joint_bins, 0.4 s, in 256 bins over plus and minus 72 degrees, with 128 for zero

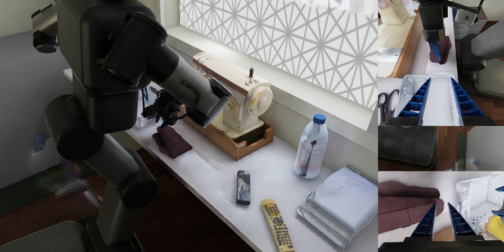R joints -51 -19 75 -91 121 -61 -21, 194 131 53, -18 41 -90, -14 89 43, 29. L joints 31 47 7 -117 -87 -69 -1, 161 236 116, 15 -69 -70, -98 -21 0, 48. Camera -269 -942 863, 40 71 -58, 87 -49 0

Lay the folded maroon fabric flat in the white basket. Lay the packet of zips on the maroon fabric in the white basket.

120 109 122 106 115 113 125 103 128 131 126 128 130 131 128 126
